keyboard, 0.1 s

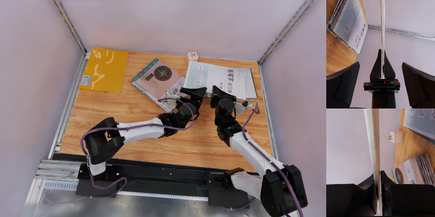R 261 705 422, 25 24 94, -2 97 -25, 5. L 185 698 380, 41 23 88, 5 -97 23, 77. Camera 921, 2 91 41, 100 -2 0

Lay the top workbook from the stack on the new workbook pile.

R> d1 f2 s1 x5 L> d3 f3 w9 k1
